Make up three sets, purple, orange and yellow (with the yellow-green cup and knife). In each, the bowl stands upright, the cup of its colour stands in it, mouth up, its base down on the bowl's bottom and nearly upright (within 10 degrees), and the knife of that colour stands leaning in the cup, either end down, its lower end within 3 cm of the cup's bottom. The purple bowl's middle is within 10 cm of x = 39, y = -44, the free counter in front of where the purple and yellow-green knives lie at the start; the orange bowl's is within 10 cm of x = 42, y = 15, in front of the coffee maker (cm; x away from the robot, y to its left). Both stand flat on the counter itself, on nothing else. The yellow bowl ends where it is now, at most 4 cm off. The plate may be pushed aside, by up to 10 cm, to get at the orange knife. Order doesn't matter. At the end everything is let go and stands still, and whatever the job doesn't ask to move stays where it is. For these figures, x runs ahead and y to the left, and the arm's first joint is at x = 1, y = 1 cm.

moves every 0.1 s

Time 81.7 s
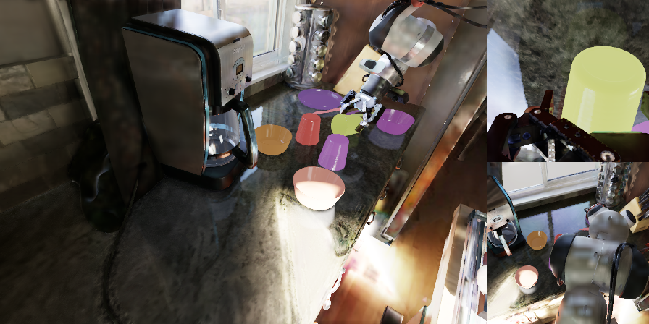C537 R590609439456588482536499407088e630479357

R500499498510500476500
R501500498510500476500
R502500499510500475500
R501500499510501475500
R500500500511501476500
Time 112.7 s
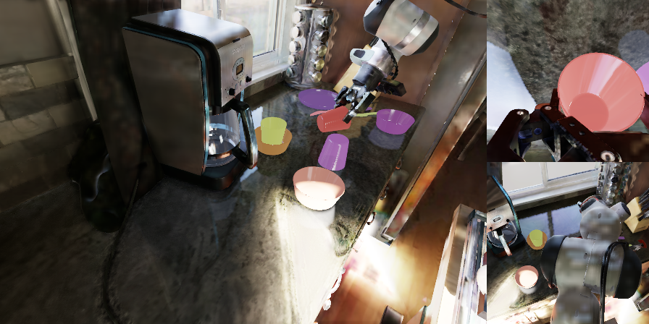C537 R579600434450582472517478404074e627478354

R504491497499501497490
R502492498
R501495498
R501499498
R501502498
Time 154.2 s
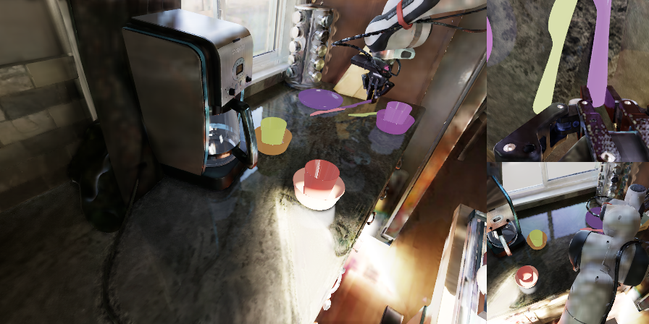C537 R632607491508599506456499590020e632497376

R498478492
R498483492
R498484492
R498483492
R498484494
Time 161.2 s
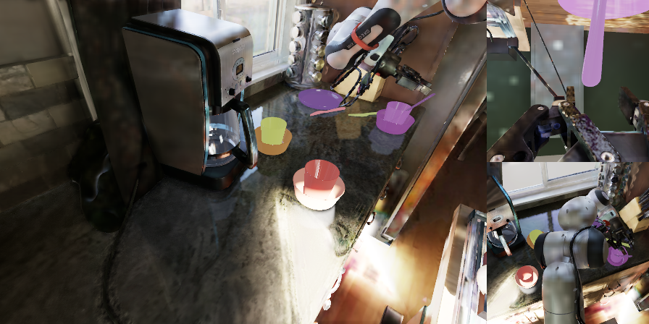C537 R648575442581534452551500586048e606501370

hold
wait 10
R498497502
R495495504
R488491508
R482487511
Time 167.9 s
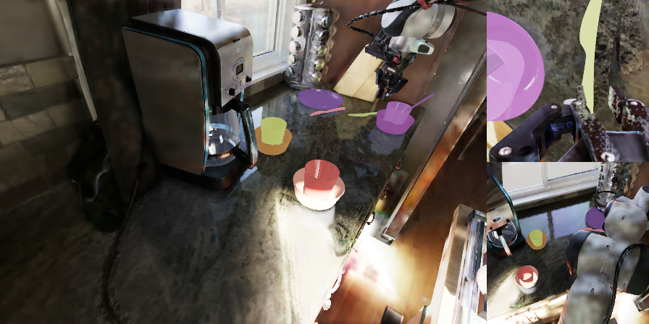C537 R635600479497600500479500598030e634488368

R501525502
R501531501
R501534501
R500530501
R500526502
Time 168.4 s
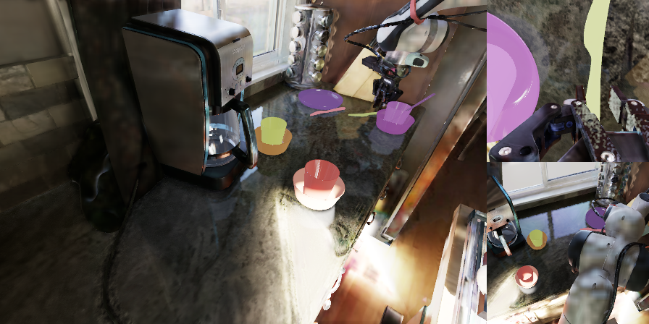C537 R635611479497600499479500598030e634492371

R500518502
R499512502
R499507502
R499505502
R499504502
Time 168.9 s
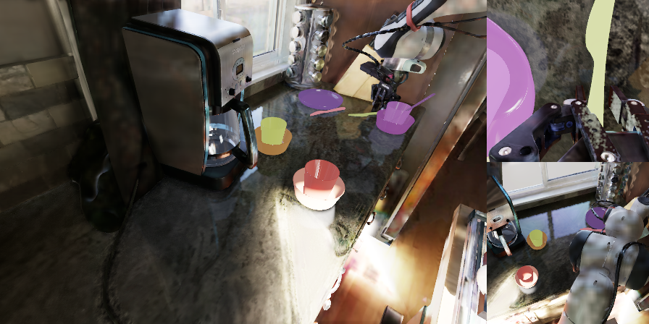C537 R635615479497600500479500598030e633493373

R500504502
R500504501
R500504501
R500504501
R500504501
R500504501499499500470
R500504501499500500470
R500504501499500500472
R500502500499500500482
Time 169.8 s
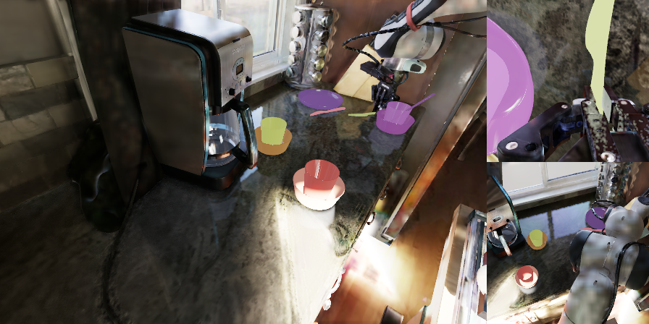C537 R635615479497600500479499598015e633493373

R500502500499500500485
R500502500499500500485
R500502500499500500485
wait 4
R500499500
R500495500
R500488500
R500481500
R500472500
R500463500
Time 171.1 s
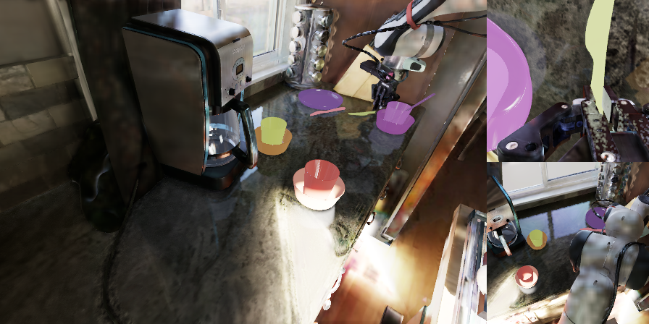C537 R635613480496600499478500598015e633493373

R501459498
R502457496
R503464494
R503473493
R503480493
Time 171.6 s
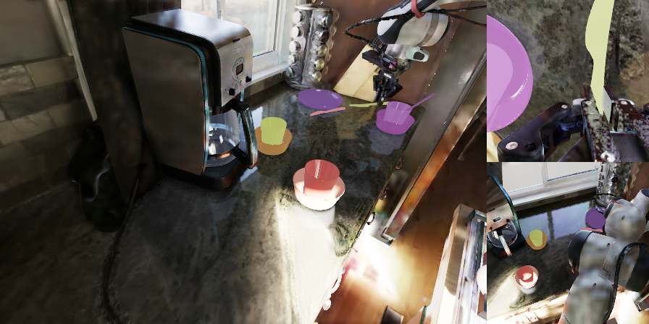C537 R634605481496600500478500598015e634491371

R503484493
R503485493
R503485493
R503486494
R502489495
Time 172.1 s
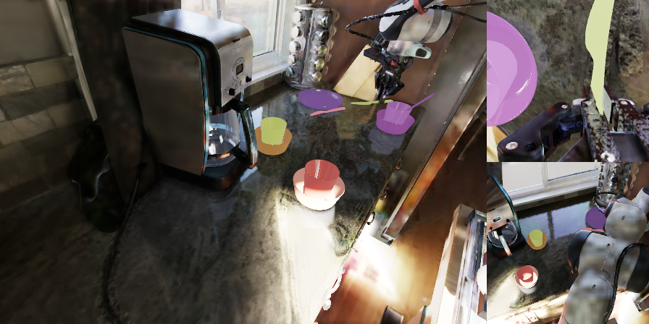C537 R635602480495600499479500598015e634490370

R501494495
R501499495
R500503496
R500504498
R500502500
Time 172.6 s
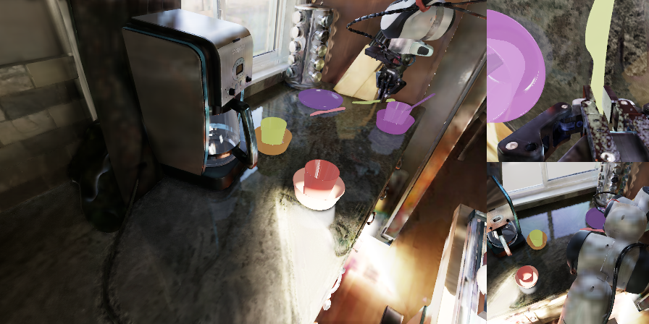C537 R635602478496600498478501598015e634489369

R500501502
R501500503
R501500503
R500500503
R500500503
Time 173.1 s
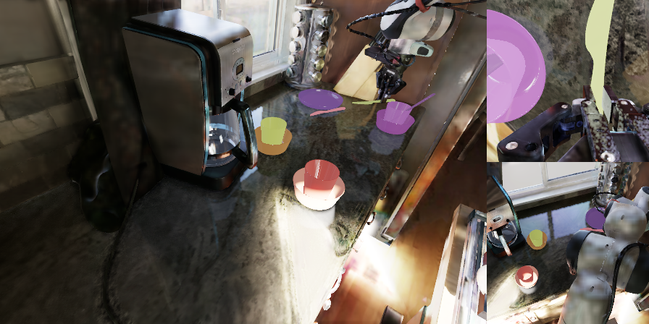C537 R635602478497600498479501598015e633489369

R500500503
hold
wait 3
R496500499500498501490
R493499497501496501490
R485495493502490503490
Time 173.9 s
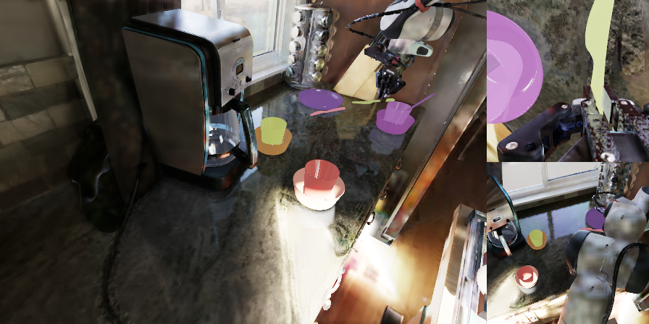C537 R634601479497600499478500597015e633488368

R478492488502486505490
R470487481503480508490
R464483477504477510490
R461481474505475512490
R460481473506474513490
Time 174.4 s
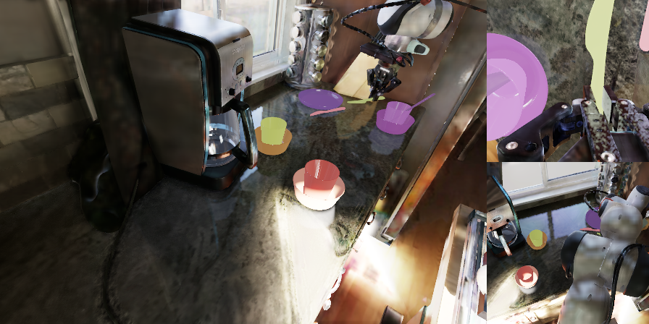C537 R623598474489599502455494589015e633484363

R461481472507474512490
R462482473508474512490
R462482473508474512490
R461482473509474511490
R462482474510474511490
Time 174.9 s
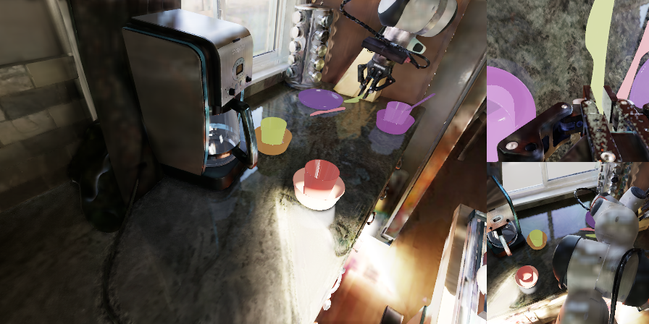C537 R609593466477597504433481572015e633478355

R462482475511474511490
R462482475511475510490
R463482476512475510490
R463481477513475510490
R463481477513475510490
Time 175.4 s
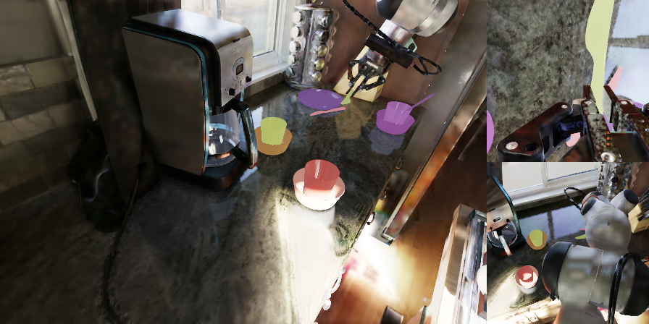C537 R592587457463593507417464541015e632473347

R463481478514476509490
R463481479515477509490
R463482479516477509490
R463482479516477508490
R463481480517477508490
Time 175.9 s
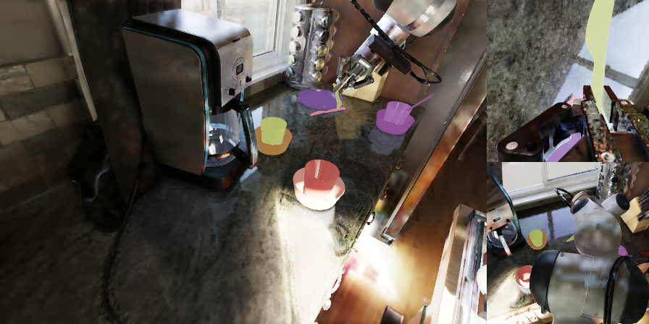C537 R577582449452587510413451509015e631470340

R462481481518478508490
R461480482519478508490
R460481481519479507490
R460481481519479507490
R459480482520479507490
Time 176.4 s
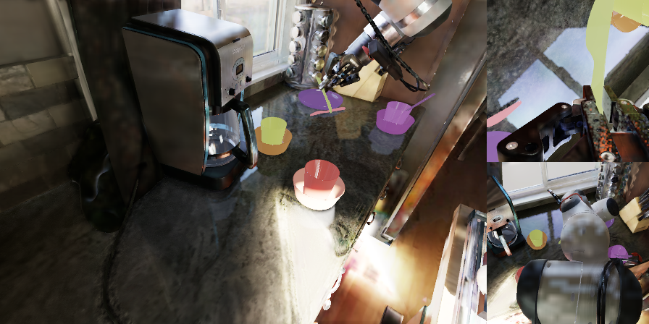C537 R562576442441580513420445475015e630468334

R459480483521480507490
R459480484521481507490
R459480484522481507490
R459480484522481507490
R459480484523482506490
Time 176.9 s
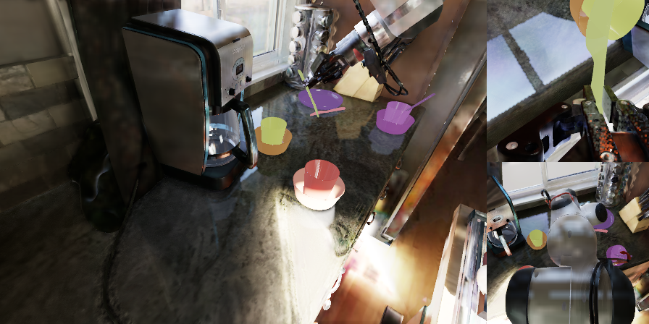C537 R547571435431571515435449444015e628467330

R459480485523482506490
R458480485524483506490
R458480485524483506490
R458480485525484506490
R458480486525485506490
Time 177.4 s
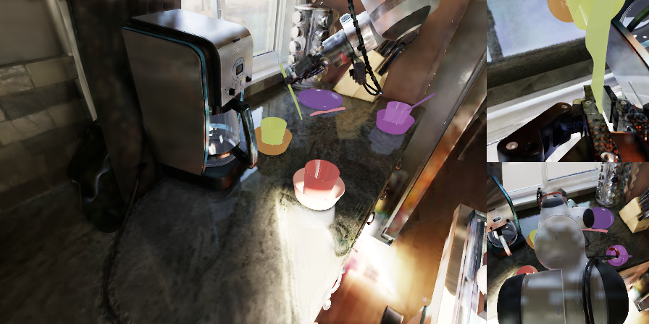C537 R532566428423562517453464420015e626467328

R457480487526486506490
R459480489525487506490
R467482494519490505490
R471482498517492505490
R473483501516493504490
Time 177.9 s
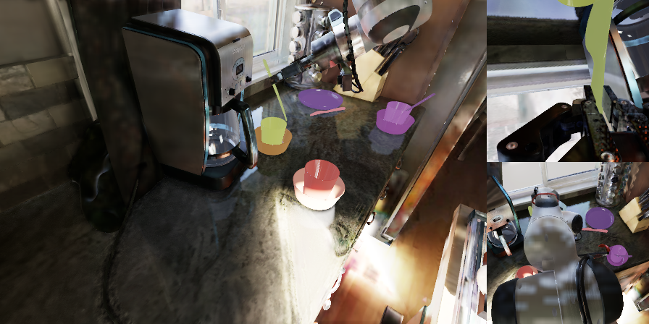C537 R520563421418554519467482407015e624467327

R474484503515494504490
R475486503513495504490
R480488505509497504490
R481490506508498503490
R482490507508498503490
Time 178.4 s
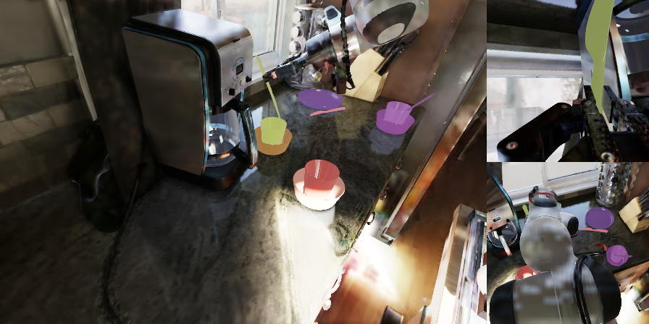C537 R516561419416550520473492404015e624467326

R481490507508498503490
R480491506508498503490
R480491506508498504490
R481492507507498503490
R484493509505499503490
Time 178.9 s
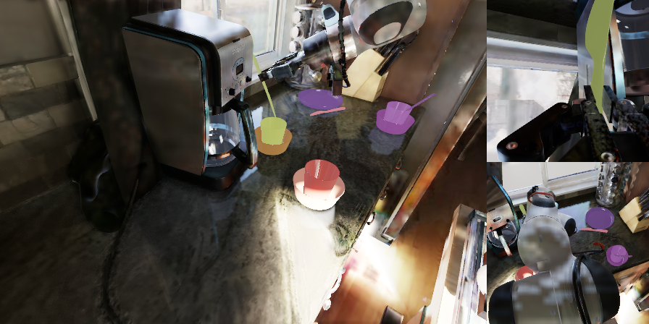C537 R513560417415548520476497403015e623467326

R486493510504499503490
R487493510503500503490
R488493510503500503490
R488493510503500503490
R488493510503500503490
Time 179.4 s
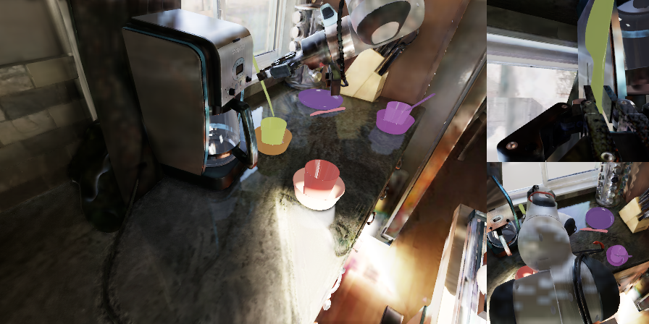C537 R512559418414547521476499403015e623467327

R490495508
R493498506
R497500504
hold
hold
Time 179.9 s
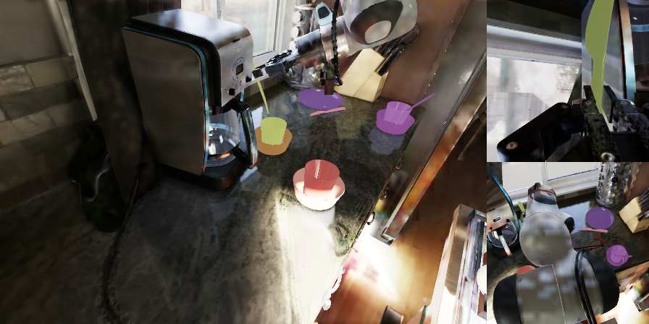C537 R509558420413545521476500403015e622468329

R502499499
R502498499
R502498499
R502498499
R502498499
R502498499
R502498499
R502498499
R503502498
R503507497
R504517497
R505526496
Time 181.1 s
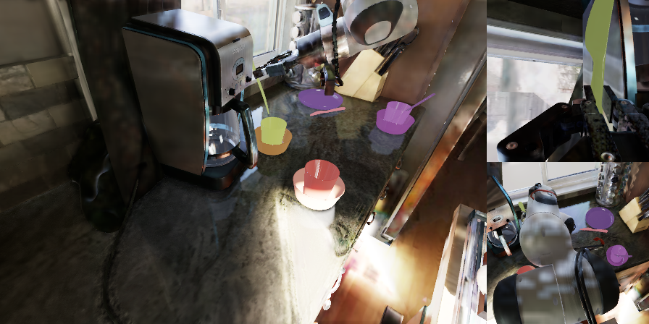C537 R510559420413545522475500403015e622468330

R506537496
R506544497
R507547498
R507545499
R505534500
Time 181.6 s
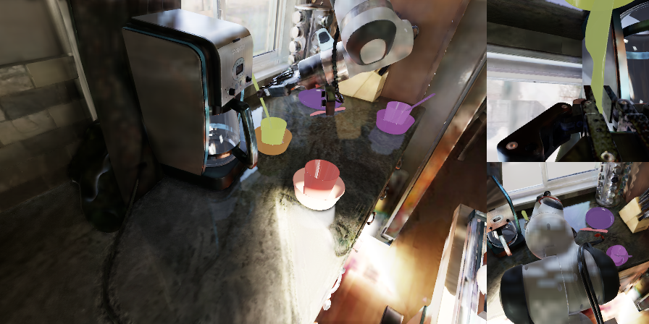C537 R513573419414546523475501403015e621470335

R504528500
R503523499
R503521498
R502516498
R502515498
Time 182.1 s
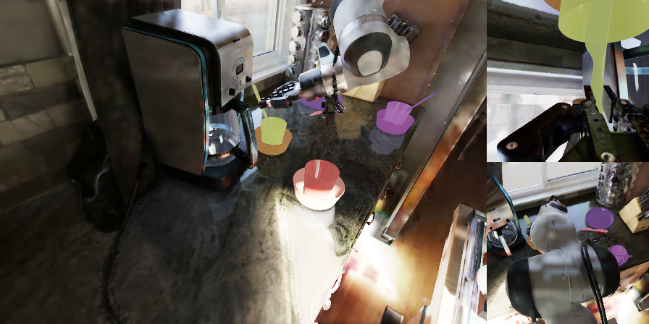C537 R514580419414547522475501403015e620472339

R502513498
R502514498
R502514498
R501514499
R501515499
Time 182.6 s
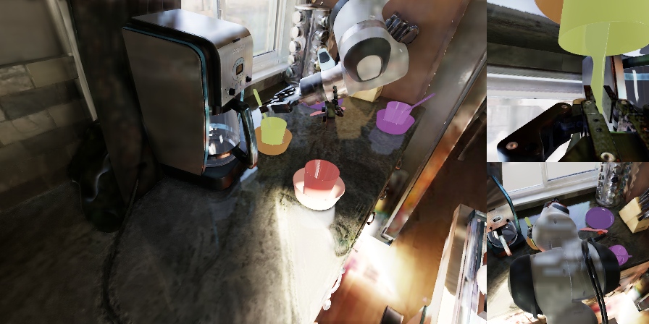C537 R515583419414547522475501403015e619472341

R500512499
R500509499
R499506499
R499505499
R499504499
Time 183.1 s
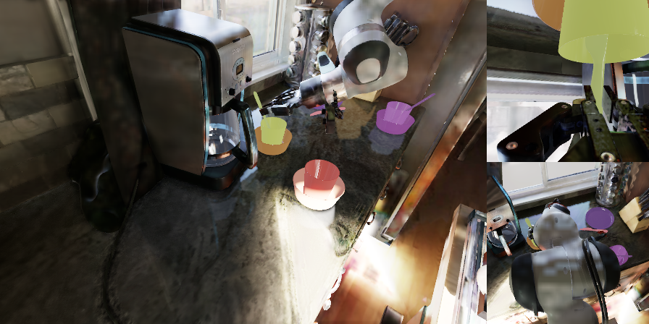C537 R515585419414546522475500403015e619473342

R499504499
R500505499500499501533
R500504499500499501533
R499503498500500500533
R499501498500500500524
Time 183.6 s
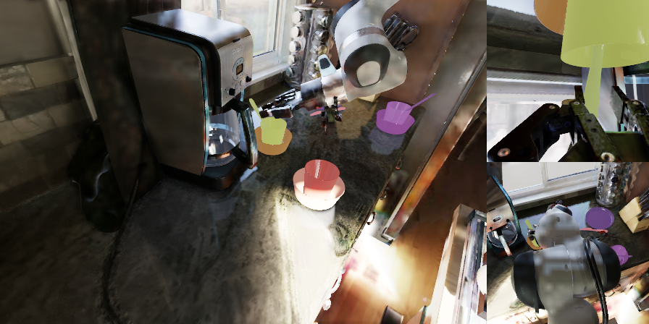C537 R516586419413545522476500403037e619474343

R498500498500500500515
R499499498500500500507
hold
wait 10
R503497499
R507494498
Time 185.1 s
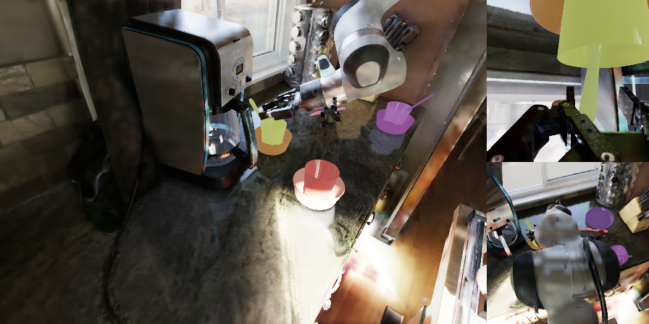C537 R515586418413545522476500403049e619473342

R514489496
R521484494
R530481494497501499500
R536480494494501499500
R541483498489503498500
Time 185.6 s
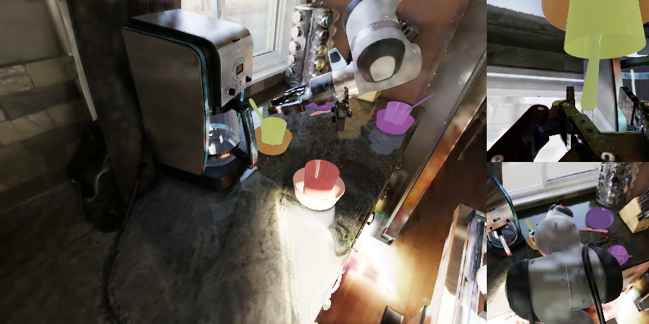C537 R523581418414546523474499403049e622470336

R543488502485505498500
R544496508481508497486
R543502512478510496486
R542506515476512495488
R540508517475513495500
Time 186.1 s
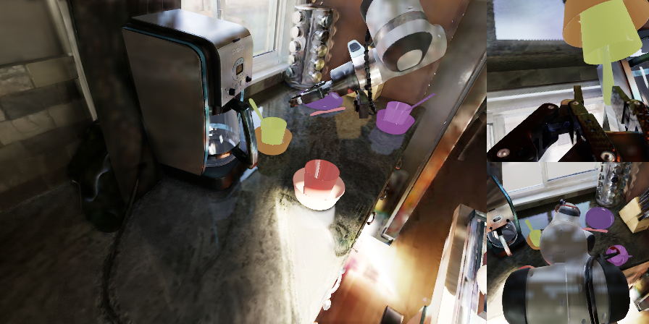C537 R538580423419554521463479410034e626468331

R539509519476514494500
R539509521476515494500
R538509523477516493500
R537508526477517493500
R536508528478518493500
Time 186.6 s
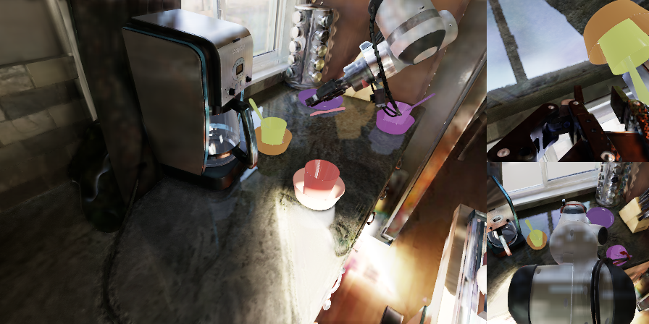C537 R553583429426565517446458427034e628468332

R535508531479518492500
R534510532479519492500
R533511534480520492500
R532513535480520492500
R531515537480521492500
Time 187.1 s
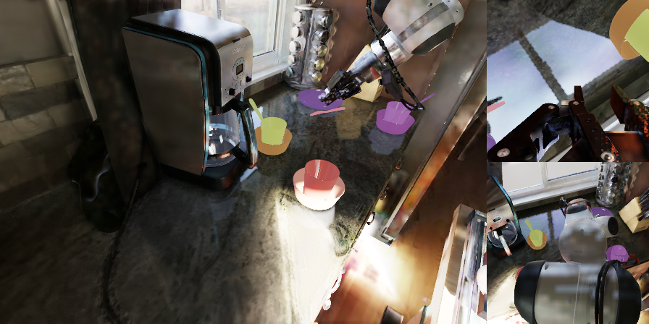C537 R566584437436575515428448453034e629468334

R531516538481521492500
R530516538481522492500
R529516538482522492500
R528515538482522492500
R527515538483522492500
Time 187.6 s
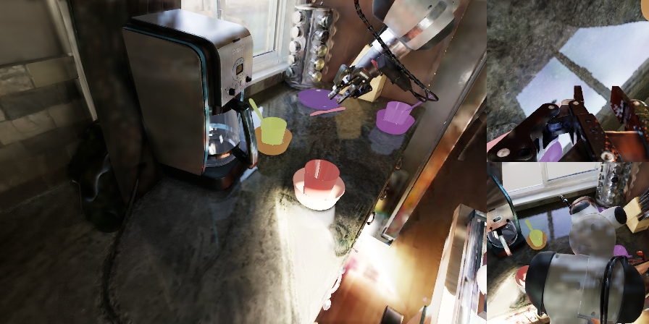C537 R577587447448584514415449485034e630470340

R527515538483522492500
R526515537484523492500
R525515537484523491500
R524515537484523491500
R523515537485524491500
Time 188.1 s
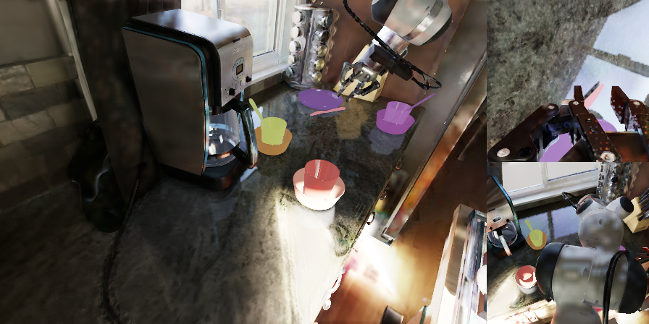C537 R588590457459591511411458519034e630473347

R523516538486524491500
R523516539487524490500
R523517539487524490500
R522517539488525489500
R522517539489525489500
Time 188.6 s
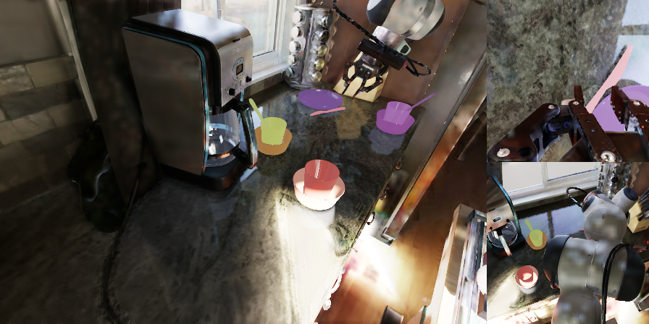C537 R597592467471595508418471550034e628478355

R522517539489526489500
R522517539490526488500
R523517540491526488500
R523518540491526487500
R521518538492524488500
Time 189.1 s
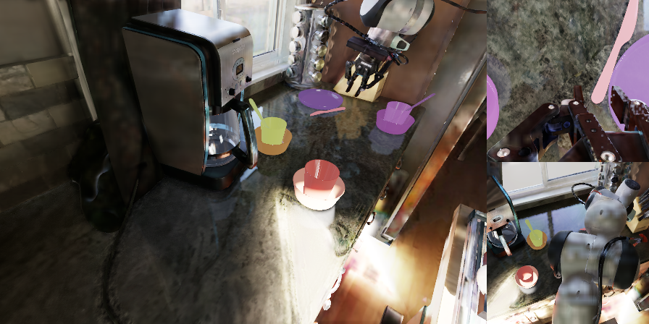C537 R605594478483599504436486575034e625485363

R516517532494518489500
R514516529495516490500
R512515526496515491500
R512513523497514491500
R512513521497512492500
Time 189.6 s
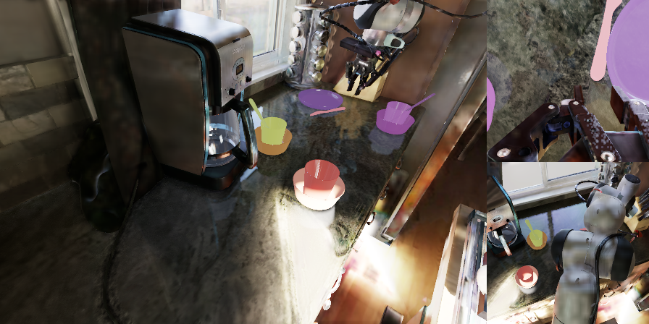C537 R608596485491600502450493586034e622492369

R509512516497508493500
R509512515497507493500
R509512514498508493500
R510512515498509493500
R510513515498509492500
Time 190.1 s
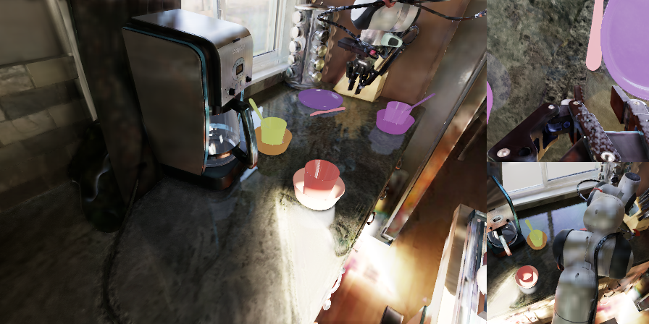C537 R610597488494600501457496590034e621495372

R508512513498507493500
R507512510498505494500
R505511508498503495500
R505511506498502495500
R505510506498502495500
